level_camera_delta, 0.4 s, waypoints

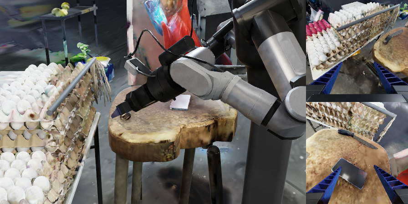R 121 470 1441, -78 61 -12, -32 -23 92, 103. L -82 399 918, -65 57 50, 61 1 79, 103. Camera 586, 0 38 93, 100 0 0

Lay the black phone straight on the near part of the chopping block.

R492520471524462465500
